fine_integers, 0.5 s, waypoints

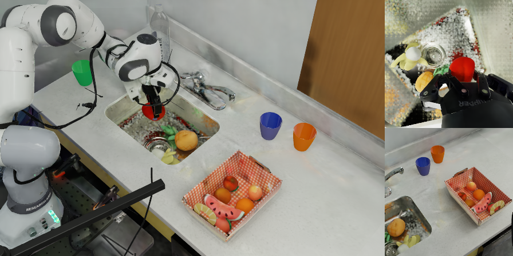R 574 82 -60, -3 -2 -100, 43 90 -3, 60. Camera -265 -872 1288, 49 44 -75, 67 -74 0
57423,8225,-5954,-6961,-30411,385,5982

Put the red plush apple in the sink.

59307,8301,-10545,-6905,-30653,-3,1940
